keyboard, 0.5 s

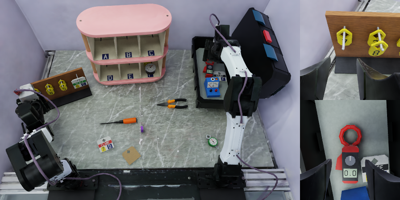R 330 834 754, 11 78 62, 98 0 -17, 53. L -482 830 501, -41 20 89, 91 0 42, 41. Camera 961, 2 85 52, 100 -2 0

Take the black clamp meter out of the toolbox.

R> f1
